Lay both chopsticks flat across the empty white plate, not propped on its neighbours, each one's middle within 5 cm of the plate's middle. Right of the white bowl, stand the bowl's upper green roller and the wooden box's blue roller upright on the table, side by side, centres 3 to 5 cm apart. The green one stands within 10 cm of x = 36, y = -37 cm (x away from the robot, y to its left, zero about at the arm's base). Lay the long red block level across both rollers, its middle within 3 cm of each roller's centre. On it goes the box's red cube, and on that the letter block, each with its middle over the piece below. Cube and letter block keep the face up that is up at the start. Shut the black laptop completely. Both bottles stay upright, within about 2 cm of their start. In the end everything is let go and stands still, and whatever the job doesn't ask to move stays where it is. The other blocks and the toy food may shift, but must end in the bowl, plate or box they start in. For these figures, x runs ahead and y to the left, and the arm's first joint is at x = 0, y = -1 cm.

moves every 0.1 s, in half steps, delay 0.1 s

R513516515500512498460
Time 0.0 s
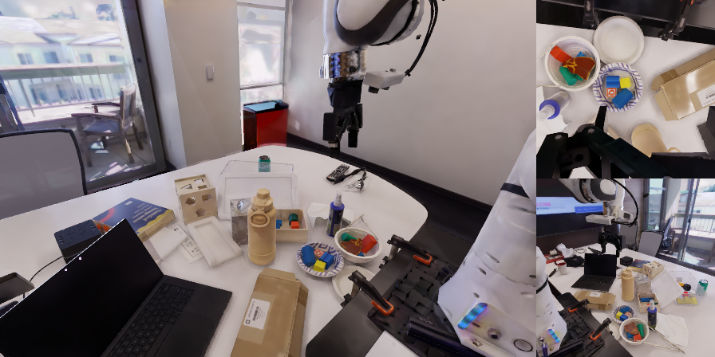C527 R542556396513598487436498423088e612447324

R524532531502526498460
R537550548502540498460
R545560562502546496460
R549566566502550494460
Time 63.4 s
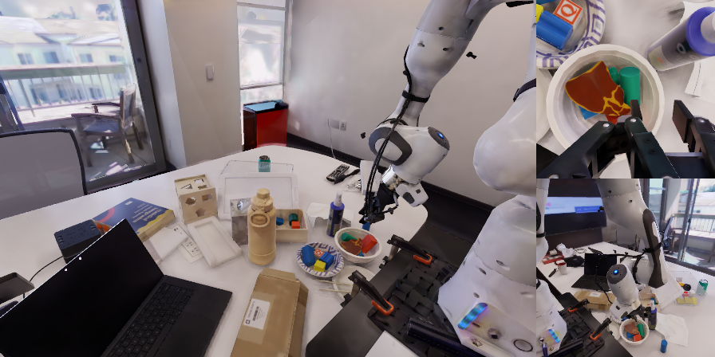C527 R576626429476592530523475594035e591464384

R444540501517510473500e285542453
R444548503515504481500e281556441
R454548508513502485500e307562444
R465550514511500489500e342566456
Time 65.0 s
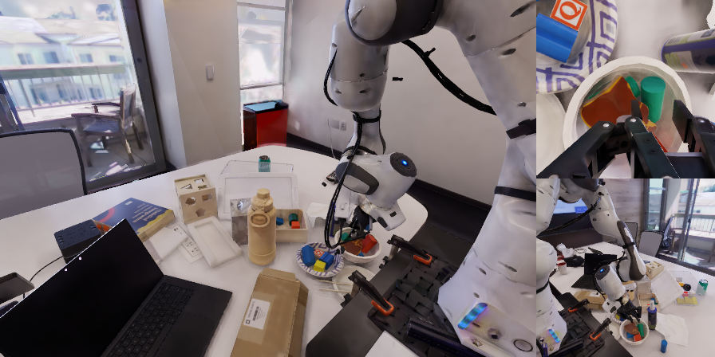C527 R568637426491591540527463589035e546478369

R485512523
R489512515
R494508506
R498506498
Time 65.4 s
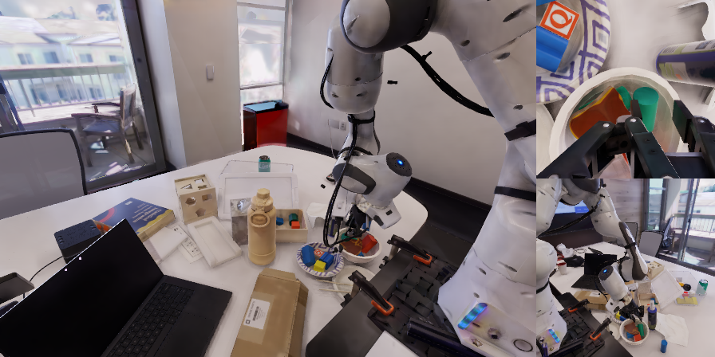C527 R566638429490591540525463590035e545479369

R500502494
R498500494
R500498494
R500498496
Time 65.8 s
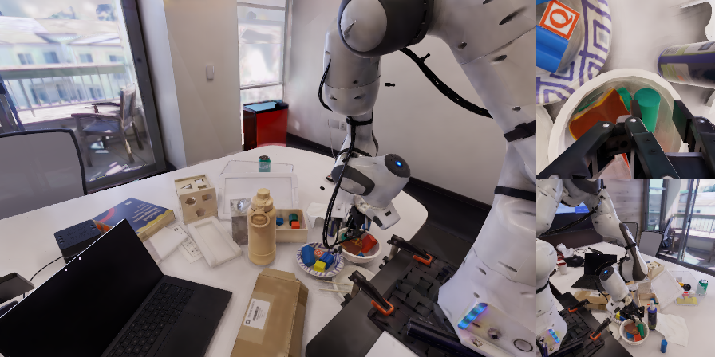C527 R566639429490591540524463590035e544480370

R502496498
R502496500
R500494500
R498494500
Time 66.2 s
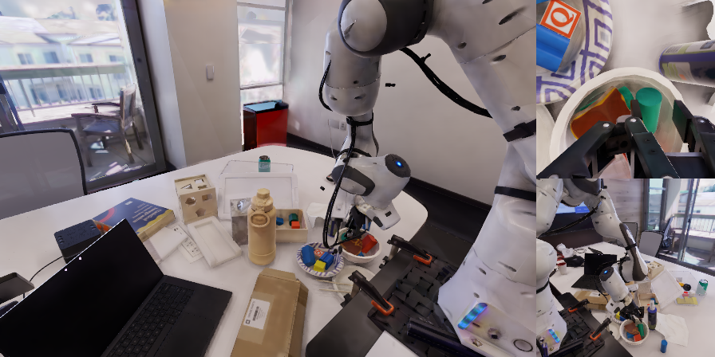C527 R566640429490591540525464590035e545480370

R496494498
R496494498
R496496498
R498496500
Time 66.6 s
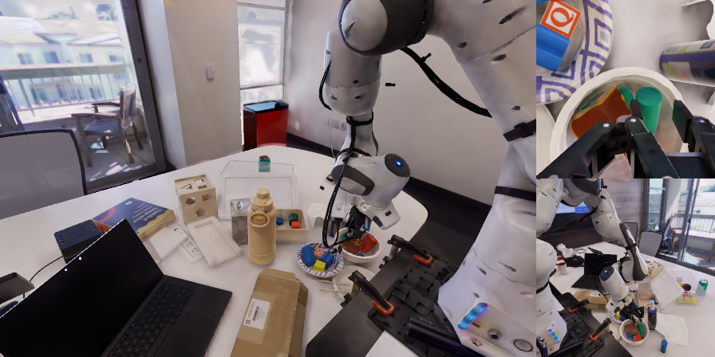C527 R566639429490591540525464590035e545480370

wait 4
R500512504502498498500
R500522508
R498526508504498496500e457542478
R499532514e445554475
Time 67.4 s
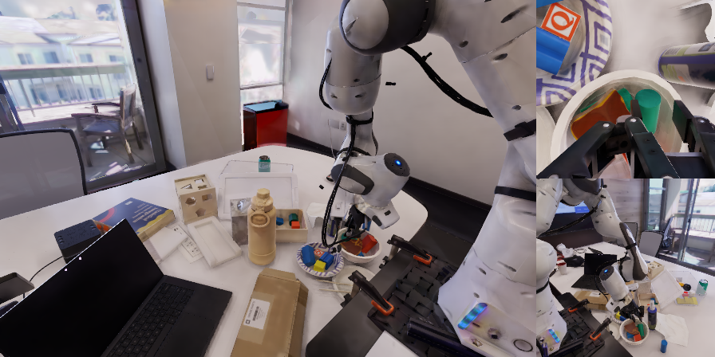C527 R566639429490591540525464590035e545480370

R499538516
R497540518
R499538520
R503536524e442566467
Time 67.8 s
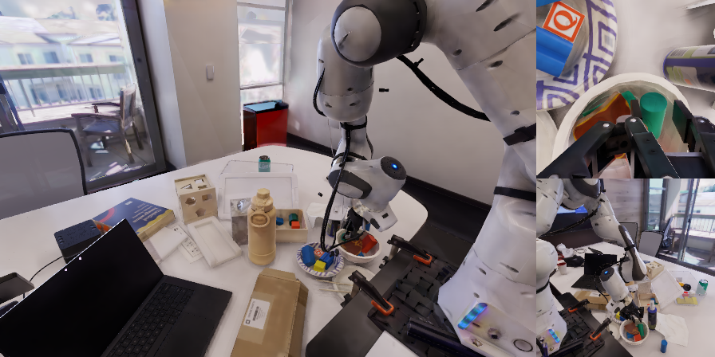C527 R565642429491591540524463590035e540484368

R503532526e442566463
R501530524
R499526518
R499522516
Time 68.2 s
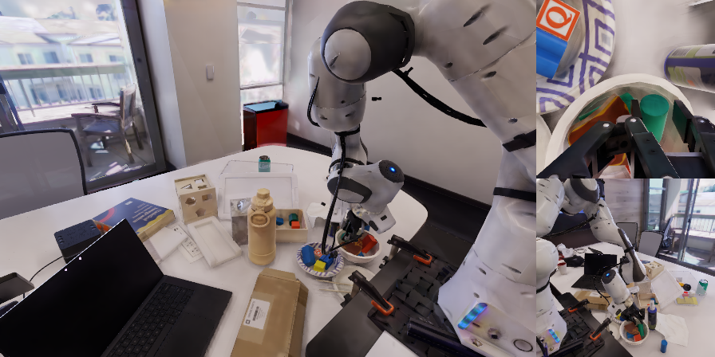C527 R565645430492592539524463590035e537489366

R501516518
R501510520
R501510520
R501510518
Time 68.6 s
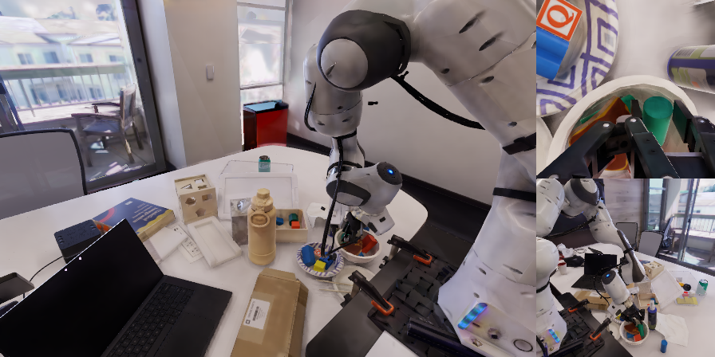C527 R565646431492591540524463590035e535491365

R501510514
R500508506
R500506502
hold
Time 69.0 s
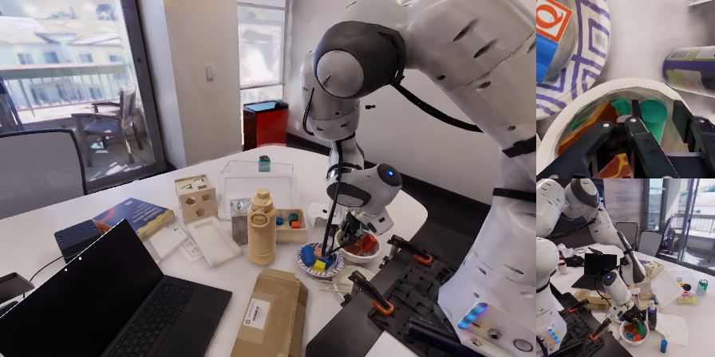C527 R565647432491591541524462589035e533493364

hold
hold
hold
hold
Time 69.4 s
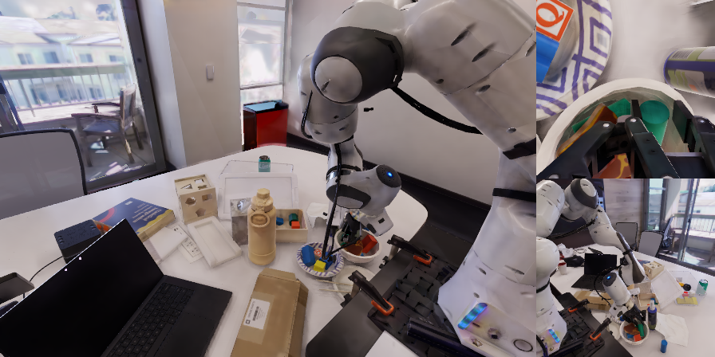C527 R565647432492591541523462589035e532494363

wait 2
R500498500500500502465
R500498500500500502465
R500498500500500502469
R500498498500500502472
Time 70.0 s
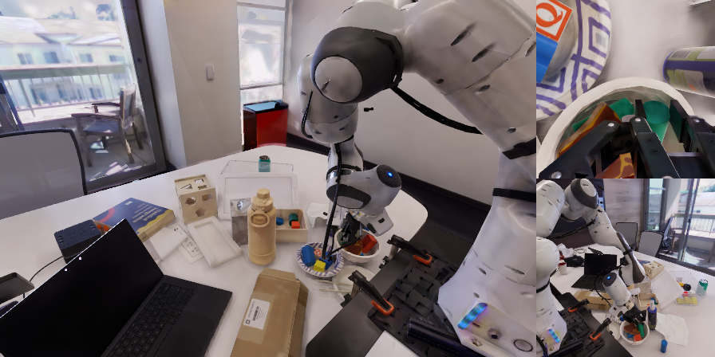C527 R565647432492591541523462589028e533494363

R498496498500500502472
R498496498500500500472
R498498496
R498498496
R498498496
R498498496
R500486496
R500476496
R502456494
R506440496e512452467
R510428495e516444459
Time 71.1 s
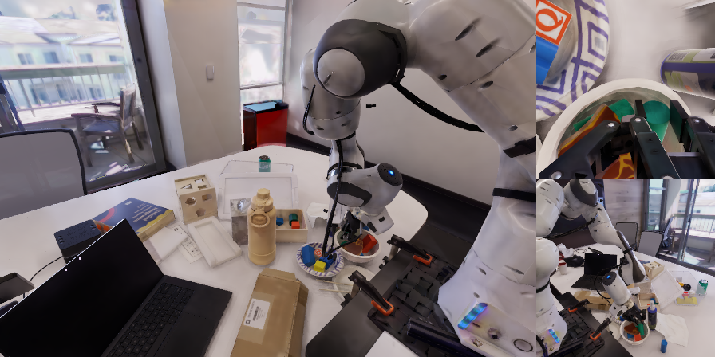C527 R565645432490591541524462589028e534491363

R508422492
R503442488
R499462488
R501480490
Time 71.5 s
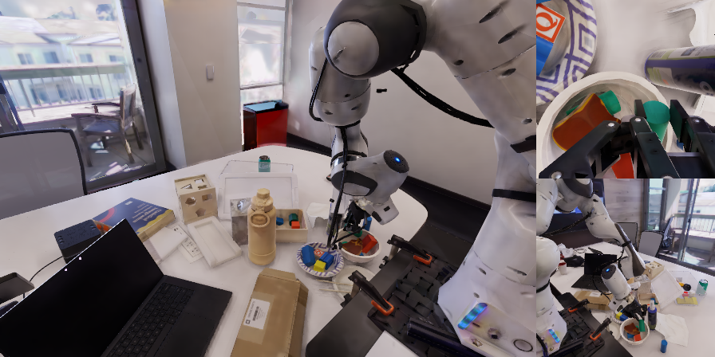C527 R566636432490590542523461589028e537484360

R504490496
R506492498
R506494500
R504494500
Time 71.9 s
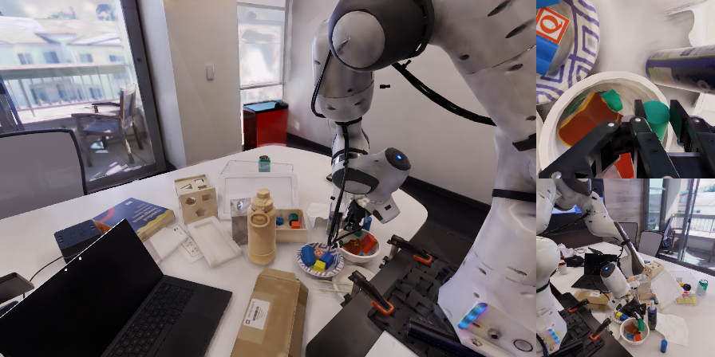C527 R566635432490591541523462589028e537482359

R502496500
hold
hold
R502502502
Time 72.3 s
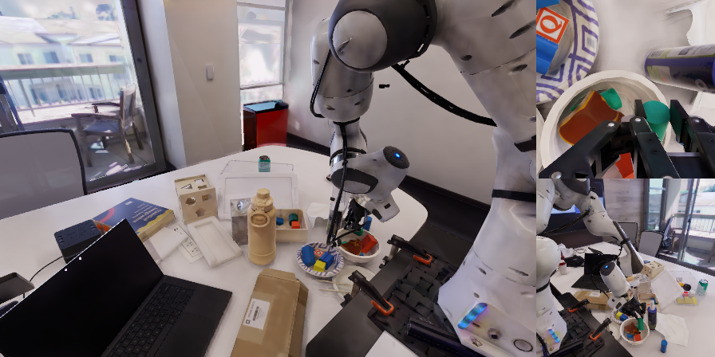C527 R566634431491591541523462589028e537482358

R502502504
R502502504
R502504502
R502504502
R502504502
R502504502
R510482503488494507490
R516460505477490513490
R529444513469484524490
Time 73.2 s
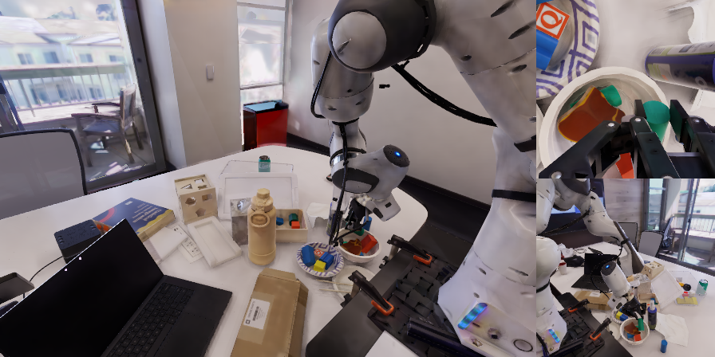C527 R567634431491592538521464591028e539481360

R533428520466480534490
R537426528470476542490
R538432530472472545490
R542446532476468545490
